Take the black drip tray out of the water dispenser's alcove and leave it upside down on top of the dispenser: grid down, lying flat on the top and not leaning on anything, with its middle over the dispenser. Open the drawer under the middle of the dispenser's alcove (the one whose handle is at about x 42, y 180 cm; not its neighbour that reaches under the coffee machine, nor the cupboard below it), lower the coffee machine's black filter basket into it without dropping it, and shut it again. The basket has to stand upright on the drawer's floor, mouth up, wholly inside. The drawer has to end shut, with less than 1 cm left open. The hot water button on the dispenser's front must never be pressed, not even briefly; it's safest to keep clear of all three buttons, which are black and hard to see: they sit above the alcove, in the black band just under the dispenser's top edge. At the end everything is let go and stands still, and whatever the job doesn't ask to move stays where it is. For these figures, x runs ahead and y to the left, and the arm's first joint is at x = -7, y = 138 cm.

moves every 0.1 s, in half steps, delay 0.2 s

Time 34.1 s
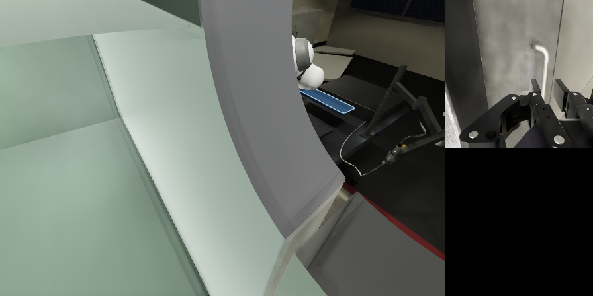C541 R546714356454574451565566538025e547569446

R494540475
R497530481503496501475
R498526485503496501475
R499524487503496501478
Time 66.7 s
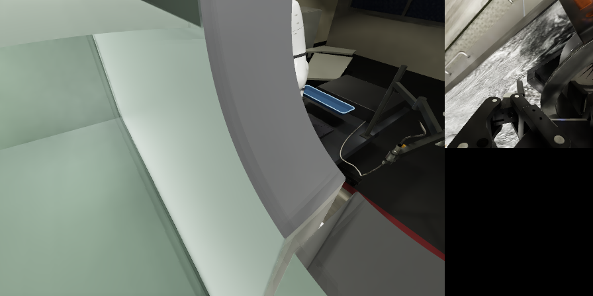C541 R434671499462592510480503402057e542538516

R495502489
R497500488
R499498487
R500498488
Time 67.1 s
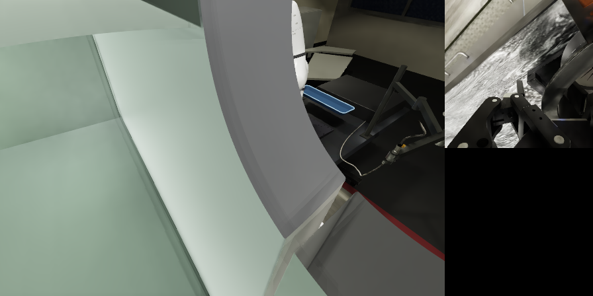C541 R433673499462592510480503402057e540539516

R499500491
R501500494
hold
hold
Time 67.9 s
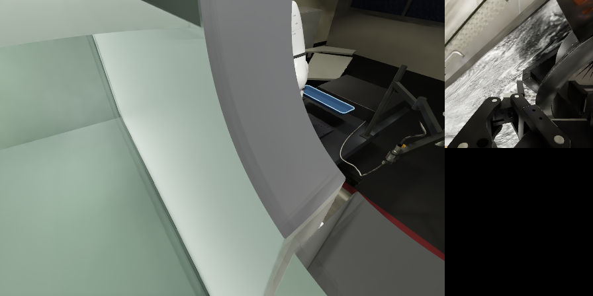C541 R433672498461592509480501402057e540539516

R503500501500500500460
R503500501500500500460
R503500501500500500466
R503500501500500500476
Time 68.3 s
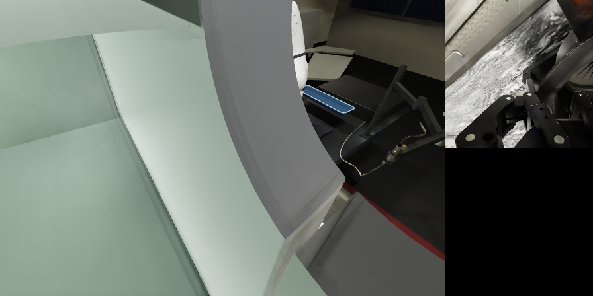C541 R433672498461592509480501402034e540539516

R505502504502500499477
R506504506502500499478
R506504506502500499478
R506504506
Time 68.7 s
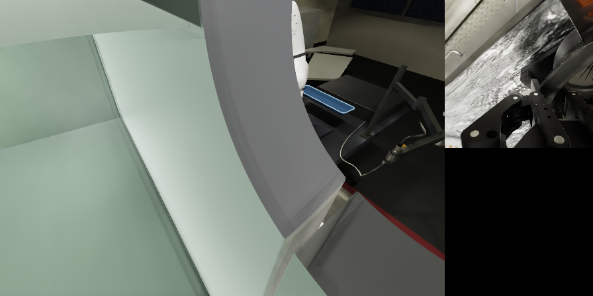C541 R432672497460591508481500402022e540539516

R506504506
R506504506
R506504506
R509492506
R512482507
R523464514
R533446519
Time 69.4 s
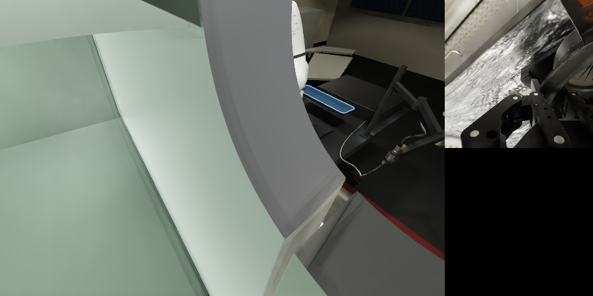C541 R433672497460591508481500402022e541538516

R551438527
R562436529
R563444528503498501481
R547454518501498502481
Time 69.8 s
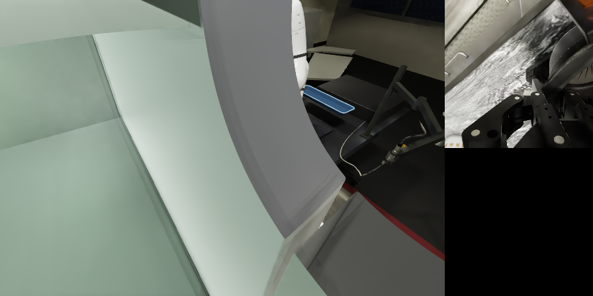C541 R437668500461592508479500402019e545536515

R537456510499498503481
R527458504
R521460503499496506490
R517460504499496506490
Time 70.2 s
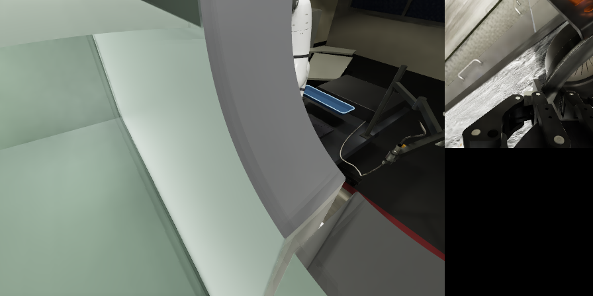C541 R445665504463592510479502402018e554531513

R511458502500496507490
R506458501498496508490
R503458501498496508490
R503460501498496508490
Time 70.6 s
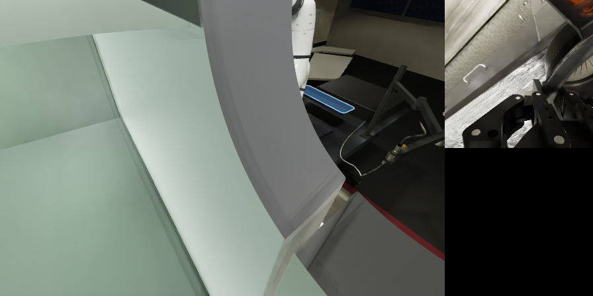C541 R449664505464593510479502402018e558530512

R500462500498496508490
R494464499498496508490
R489468498498496508490
R485468495498498508490
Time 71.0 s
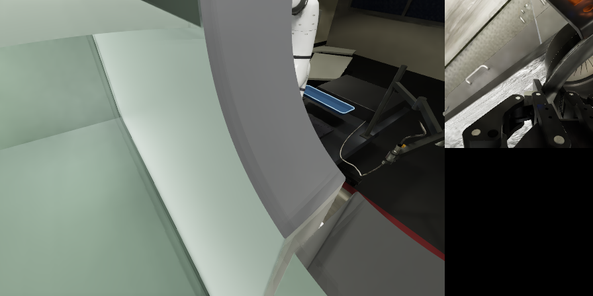C541 R452662506464593510479502402018e561529510

R482470495498498508490
R481470493498498508490
R485474495500498507490
R489482498
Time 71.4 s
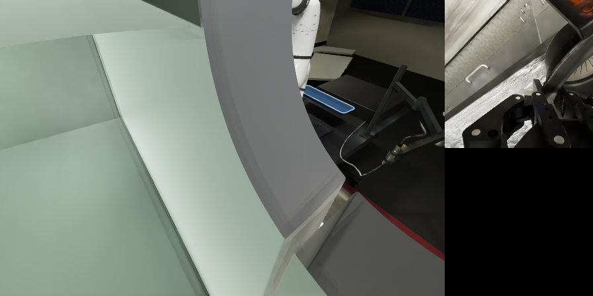C541 R452661506463592509479501402018e562528509

R494490499
hold
hold
R500504500
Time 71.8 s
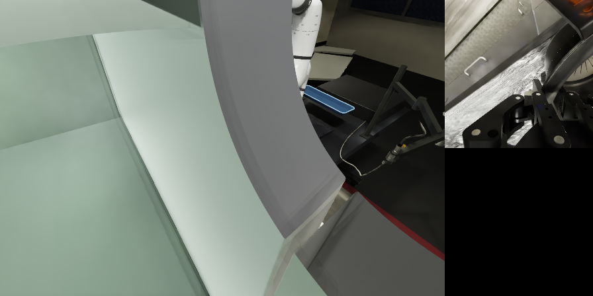C541 R450658505460591509480501402018e564528509

R500504500
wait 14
R512492490500490500490
R526482481500480500490
R548472464500466500490
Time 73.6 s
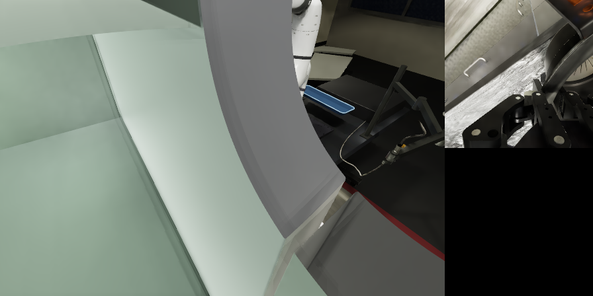C541 R450658505460591509481501402018e564528508

R569460449502456499490
R566460458503464501490
R572456449504460502490
R579456445504454502490
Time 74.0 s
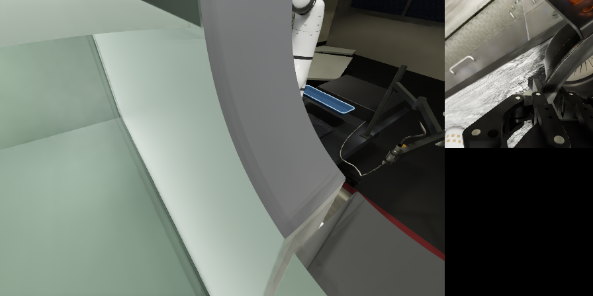C541 R453657502460592502493499400018e566527506

R567468457503464501490
R568470447501462497490
R569470437501456497490
R558476446500464496490
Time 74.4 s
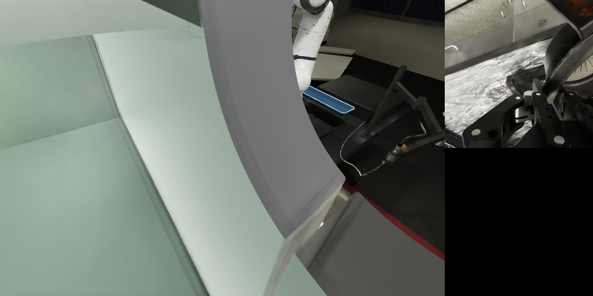C541 R461652494458591495515501401018e578525504

R560474433498462497490
R561476425498458497490
R553480435498464497490
R552482426498462497490
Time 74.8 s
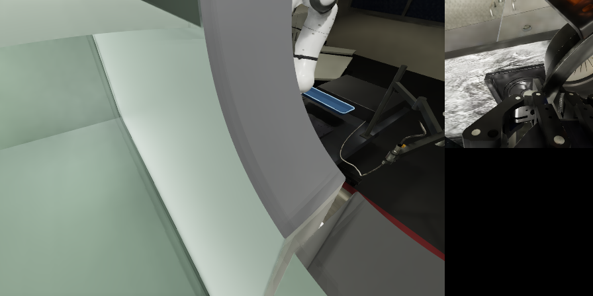C541 R467649486460591488533502406018e585525506

R551484420498458497490
R546486428497462495490
R544488420497460495490
R542490414497458495490
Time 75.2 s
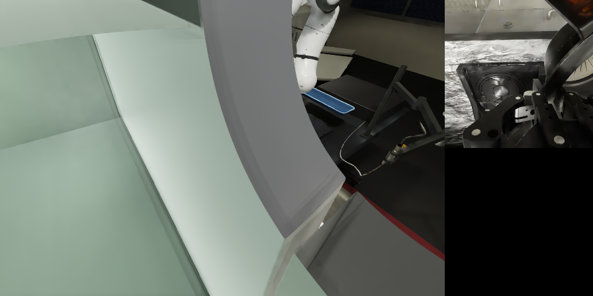C541 R472647476463591482550503413018e589525508

R535490418495462496490
R536488411495462496490
R534488405495462496490
R534488405497462495490
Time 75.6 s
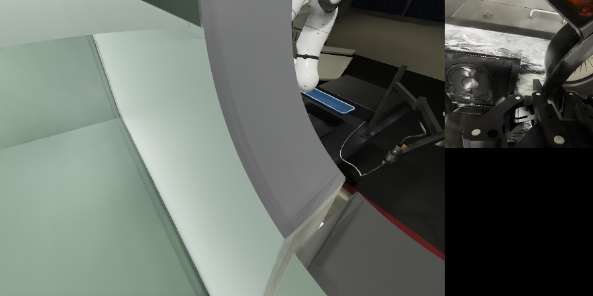C541 R476647465467591476565503424018e590525510

R538490400497464495490
R540494399497466495490
R543498397496466493490
R536500415496474493490
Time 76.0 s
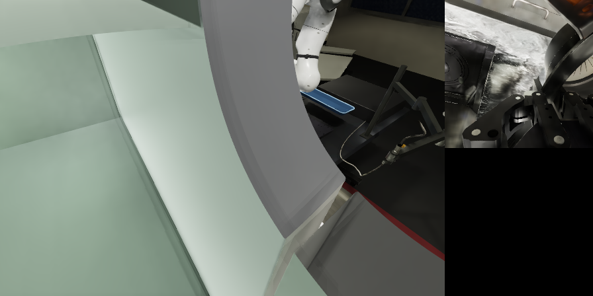C541 R481646453471591471577504436018e589525510

R539502416497476492490
R542504414498478494490
R550504404498478494490
R543502418497482495490
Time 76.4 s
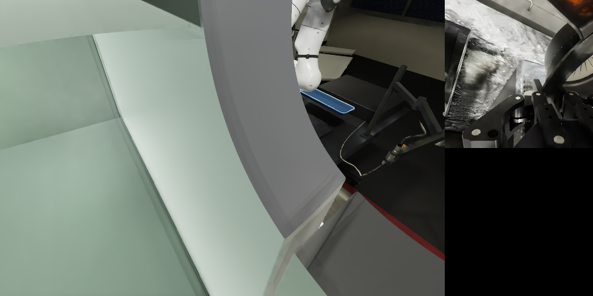C541 R486646442476591467584503446018e588525510

R547504418497486495490
R549504417497488495490
R554506411498488497490
R545504422498492497490
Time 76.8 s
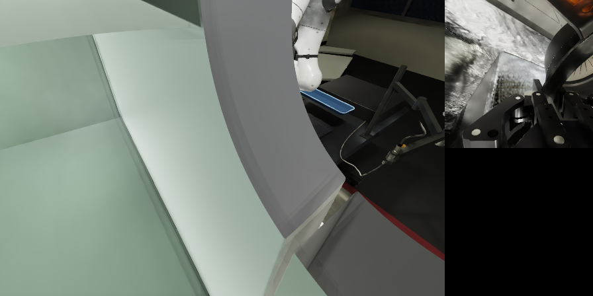C541 R493647431479591465589503454018e586525508

R546506420497496495490
R550508418
R557508411
R549508424
